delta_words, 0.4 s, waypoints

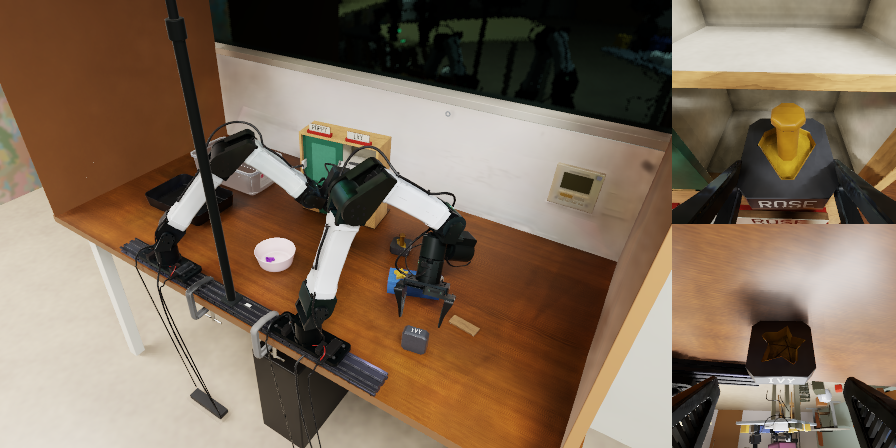R 194 821 794, -17 87 -47, 93 -1 -36, 90. L 62 766 1282, 43 30 85, 89 -2 -45, 60. Camera 901, 0 57 82, 100 1 0

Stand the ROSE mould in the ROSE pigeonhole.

R right 0 open 1 L right 12 down 2 away 15 cw 1 tipleft 1 close 41
